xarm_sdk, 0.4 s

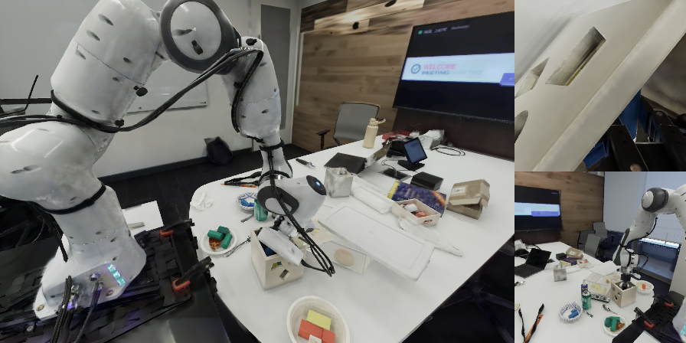R 424 -78 61, -24 31 -92, -50 78 39, 27. Camera 126 -511 649, 46 77 -44, 86 -52 0
arm.set_servo_cartesian([424.0, -77.6, 61.2, 156.9, -1.9, -146.6])
arm.set_gripper_position(265)

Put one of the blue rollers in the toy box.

arm.set_servo_cartesian([431.5, -73.5, 56.9, 155.9, 0.7, -147.1])
arm.set_gripper_position(1)
